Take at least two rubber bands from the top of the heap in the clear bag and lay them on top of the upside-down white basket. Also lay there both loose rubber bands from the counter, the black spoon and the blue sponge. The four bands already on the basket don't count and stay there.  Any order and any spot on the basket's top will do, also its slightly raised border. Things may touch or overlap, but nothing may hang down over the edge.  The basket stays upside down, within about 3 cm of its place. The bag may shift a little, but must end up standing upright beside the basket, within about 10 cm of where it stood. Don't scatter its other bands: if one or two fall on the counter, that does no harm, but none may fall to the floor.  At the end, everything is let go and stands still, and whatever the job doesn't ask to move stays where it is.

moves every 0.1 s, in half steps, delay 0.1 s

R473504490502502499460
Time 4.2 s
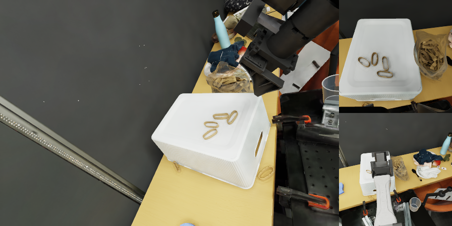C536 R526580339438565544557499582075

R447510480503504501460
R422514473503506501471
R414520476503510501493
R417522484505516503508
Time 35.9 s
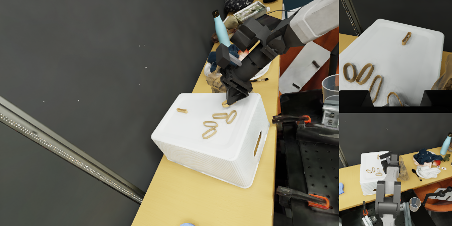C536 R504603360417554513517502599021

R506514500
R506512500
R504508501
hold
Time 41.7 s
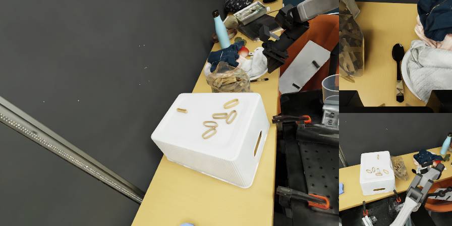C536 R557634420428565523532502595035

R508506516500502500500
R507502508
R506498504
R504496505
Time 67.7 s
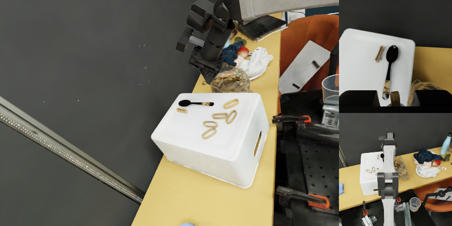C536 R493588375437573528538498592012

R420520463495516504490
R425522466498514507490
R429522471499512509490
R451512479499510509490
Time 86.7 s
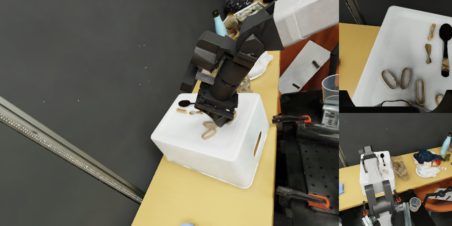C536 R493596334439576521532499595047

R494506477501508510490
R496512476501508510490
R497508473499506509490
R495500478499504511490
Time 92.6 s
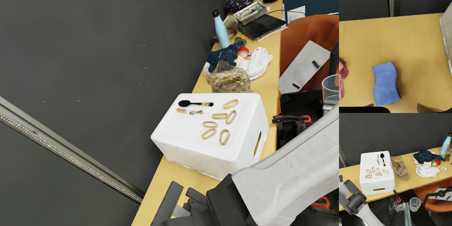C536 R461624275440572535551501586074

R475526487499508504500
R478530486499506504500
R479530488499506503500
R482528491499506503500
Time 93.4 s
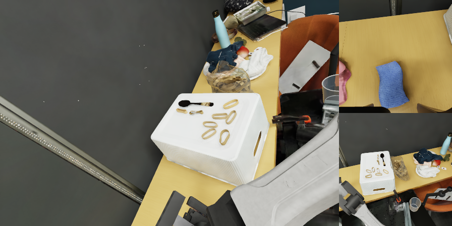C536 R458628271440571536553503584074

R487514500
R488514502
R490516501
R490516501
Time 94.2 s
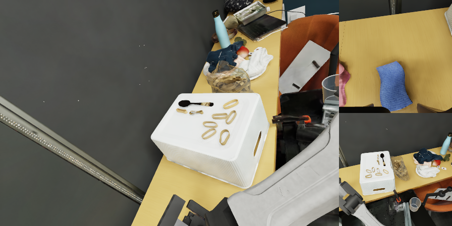C536 R456631271440571537555503583074

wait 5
R485524505
R470544510
R472546510
R475550513
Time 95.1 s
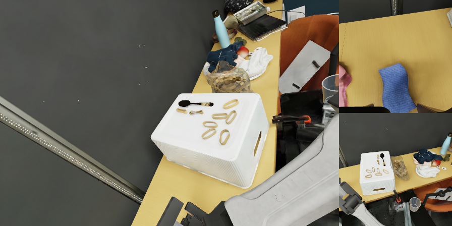C536 R453633270439570537555504583074

R479542518
R471532520
R473526520
R484520514
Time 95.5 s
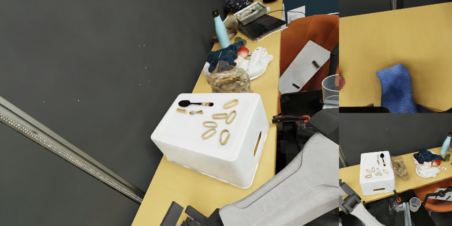C536 R450640272440570538556503583074

R487518511
R490516508
R488518508
R489520512
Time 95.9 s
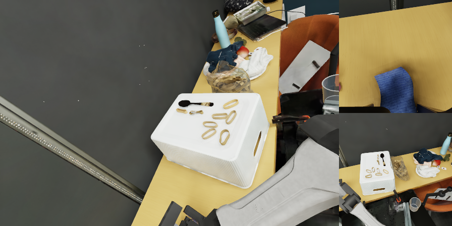C536 R448642273440570538557504582074

R489522512
R489524512
R492518509
R496514508
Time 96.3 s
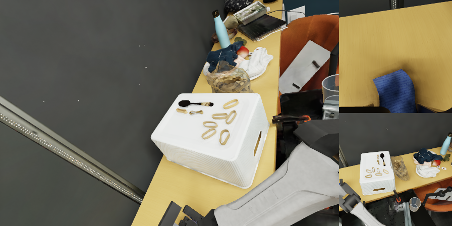C536 R446645274440570539557504582074

R498508507
R497506505
R497506505
R497506505
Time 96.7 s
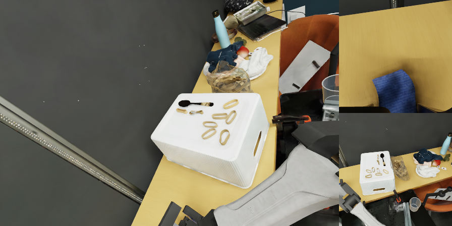C536 R446645274440570538556504583074

R500506506
R501506504
R503504501
R504504499
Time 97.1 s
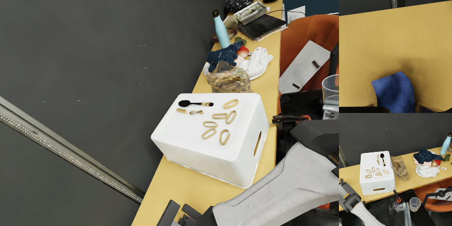C536 R446646275439570537555504583074

R503504497
R504504499
R504504499
R504504499
R504504499
R504504499
R503504501
R503504501500500500460
R503504501500500500460
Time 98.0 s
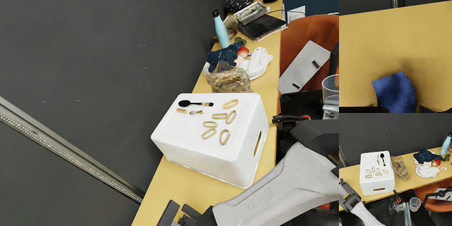C536 R446646275439570537555504583067

R503504501499500498460
R504500501499500498460
R504500499499500498460
R504500499499500498460
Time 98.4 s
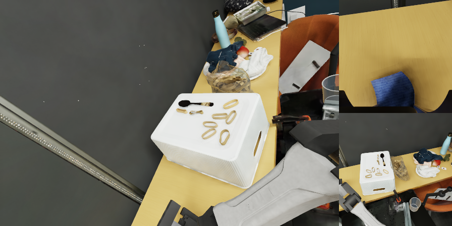C536 R446646275439570537555504583050

R507476502
R510454505
R513428515
R513402527501502497490
R511382540
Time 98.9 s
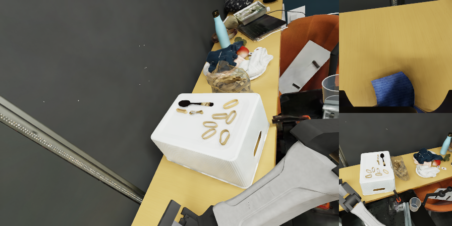C536 R448646275441572537555502583050

R503368552
R498358558501502510490
R494356557501502510490
R497358554501500510490
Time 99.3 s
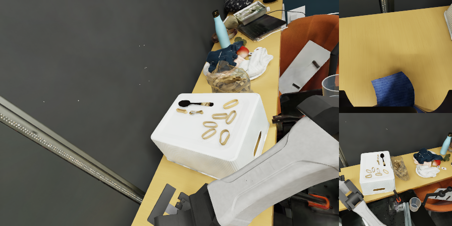C536 R450636283445574539557499582049

R501364552501500510490
R509370552501498508490
R509370552501498510490
R508368554501498510490
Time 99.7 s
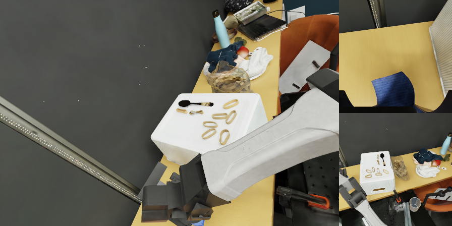C536 R451624291445574540558499582049

R510366554502498512490
R510366554502498512490
R515368556502498512490
R515372558502498512490
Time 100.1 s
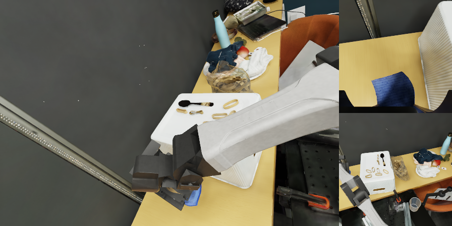C536 R452612300445573540558499581049

R521378563504498511490
R525386568504500511490
R526390571503500509490
R525400576501498510490
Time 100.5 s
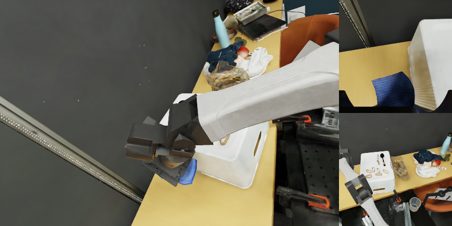C536 R454603311445572541559499581049

R524408578501498510490
R525430580501498508490
R525440580501498508490
R520448580499498509490
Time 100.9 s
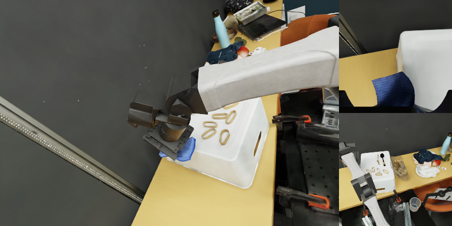C536 R457597324445572542560500580049

R518450578499498511490
R516456579499496511490
R511466578501496510490
R504476577501496510490
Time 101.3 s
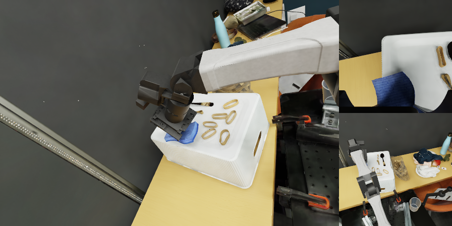C536 R461597338446574541562501579049

R499484574502496512490
R492488551502496512490
R484504539503496509490
R479518530503496508490
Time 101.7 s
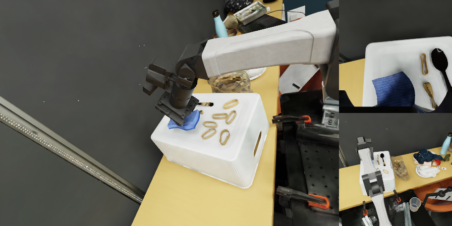C536 R464596349445573541562503578049

R477530527502496506490
R480530523
R482524521
R482512521504500505490
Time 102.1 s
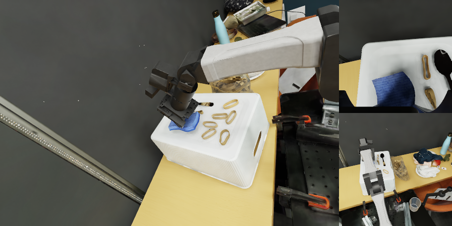C536 R462601352444573539561504579048

R481506519504500507490
R482504516504500507490
R482502515504500507490
R482502516504500507490
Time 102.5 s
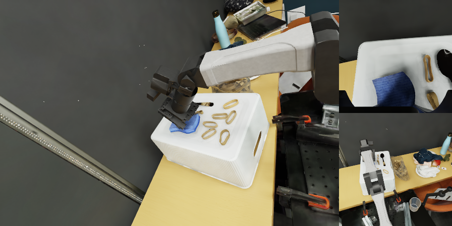C536 R461604353444573539561504579048

R484506516504500505490
R487504513
R489496512
R491488511504500507490
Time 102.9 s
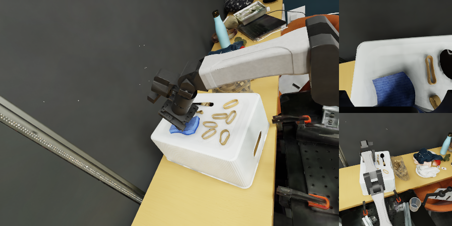C536 R460607353444573539561504579048

R491486511504500507490
R491488511504500505490
R493486511504500505490
R495488510
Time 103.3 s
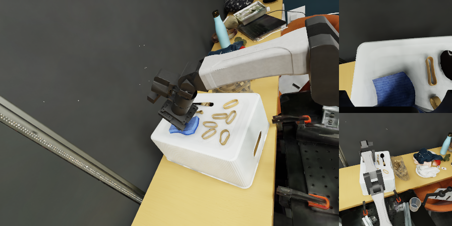C536 R459607354444573539560504580048

R495488510
R496490506
R497492503
R497492499
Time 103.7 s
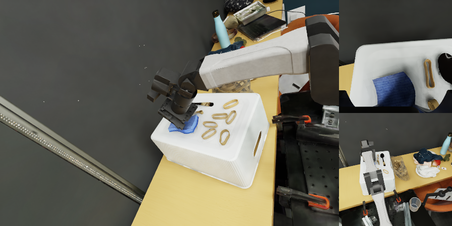C536 R459606355443571540561504579048

R497494499
R497494499
R499496498
hold
hold
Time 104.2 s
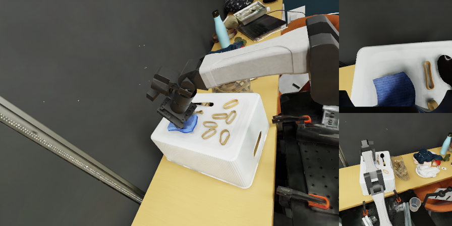C536 R459605355442571540560504580048

hold
R501502497498500501528
R501502497498500501528
R501500497500500500526
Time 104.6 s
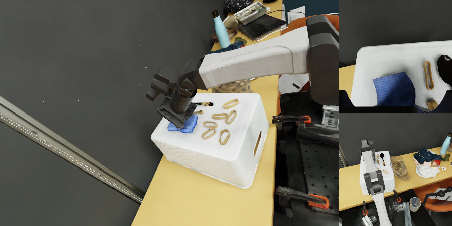C536 R459605355442571540560504580058

R502502499499500498506
R504502499
hold
R503502497
R515482493
R527462487
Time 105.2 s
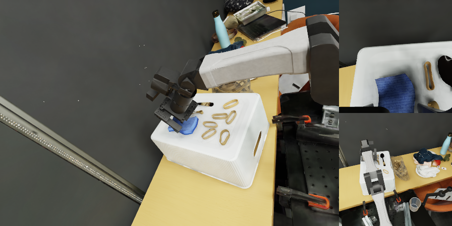C536 R459605355442571540560504580075

R544440479
R556416473
R565400468
R567398467503500508500
